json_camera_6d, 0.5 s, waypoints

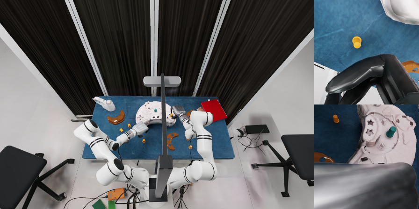R 116 83 1301, -59 42 69, -17 -90 40, 17, tips -13 96 113, -28 114 140, -35 81 101, -52 80 94, -58 82 63. L -101 228 1252, 24 63 74, 73 -62 29, 30, tips 9 92 123, 24 117 145, 29 81 92, 42 77 76, 60 72 74. Camera 1278, 2 -56 -83
{"right": {"position": [0.116, 0.083, 1.301], "rotation": [-0.789, -0.121, -0.602, -0.166, -0.902, 0.400], "gripper": 0.017, "thumb": [-0.013, 0.096, 0.113], "index": [-0.028, 0.114, 0.140], "middle": [-0.035, 0.081, 0.101], "ring": [-0.052, 0.080, 0.094], "little": [-0.058, 0.082, 0.063]}, "left": {"position": [-0.101, 0.228, 1.252], "rotation": [-0.636, -0.470, 0.612, 0.733, -0.617, 0.287], "gripper": 0.030, "thumb": [0.009, 0.092, 0.123], "index": [0.024, 0.117, 0.145], "middle": [0.029, 0.081, 0.092], "ring": [0.042, 0.077, 0.076], "little": [0.060, 0.072, 0.074]}}

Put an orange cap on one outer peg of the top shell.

{"right": {"position": [0.071, 0.058, 1.304], "rotation": [-0.740, 0.006, -0.672, -0.335, -0.870, 0.361], "gripper": 0.000, "thumb": [-0.013, 0.095, 0.113], "index": [-0.028, 0.114, 0.140], "middle": [-0.035, 0.081, 0.101], "ring": [-0.052, 0.080, 0.094], "little": [-0.058, 0.082, 0.063]}, "left": {"position": [-0.106, 0.266, 1.285], "rotation": [-0.619, -0.485, 0.618, 0.745, -0.611, 0.268], "gripper": 0.038, "thumb": [0.008, 0.092, 0.122], "index": [0.024, 0.116, 0.145], "middle": [0.029, 0.081, 0.092], "ring": [0.042, 0.077, 0.076], "little": [0.060, 0.072, 0.074]}}
